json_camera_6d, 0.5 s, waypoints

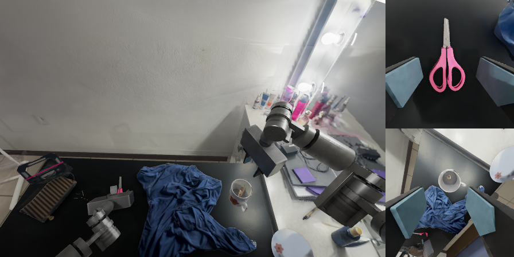R 222 142 683, -2 66 75, 41 69 -59, 53. L -335 305 835, -15 11 98, 98 -15 16, 73. Base. Camera 821, 1 -69 -72
{"right": {"position": [0.222, 0.142, 0.683], "rotation": [0.910, -0.296, 0.289, 0.413, 0.690, -0.594], "gripper": 0.053}, "left": {"position": [-0.335, 0.305, 0.835], "rotation": [-0.163, -0.983, 0.090, 0.976, -0.147, 0.163], "gripper": 0.073}, "base": [0.000, 0.000, 0.000]}

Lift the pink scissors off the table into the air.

{"right": {"position": [0.223, 0.142, 0.684], "rotation": [0.907, -0.302, 0.293, 0.420, 0.686, -0.594], "gripper": 0.054}, "left": {"position": [-0.342, 0.307, 0.838], "rotation": [-0.163, -0.982, 0.092, 0.976, -0.146, 0.164], "gripper": 0.074}, "base": [0.000, 0.000, -0.001]}
